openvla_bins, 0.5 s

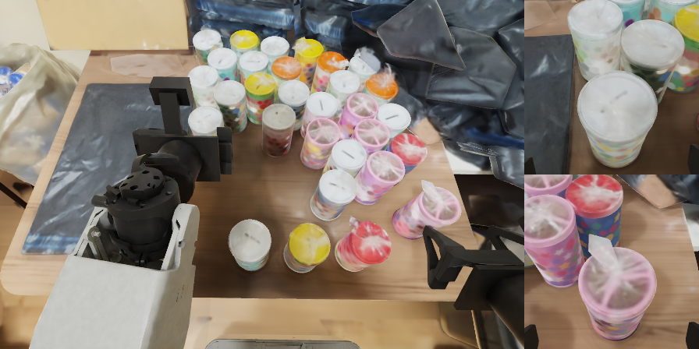R 271 82 371, 1 -49 87, 100 1 0, 85. L -108 -63 442, 0 -48 87, 100 1 1, 85. Camera 502, 1 -44 -90

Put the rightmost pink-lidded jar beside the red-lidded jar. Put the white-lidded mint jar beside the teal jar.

132 121 161 129 127 128 243 130 120 160 128 128 128 245
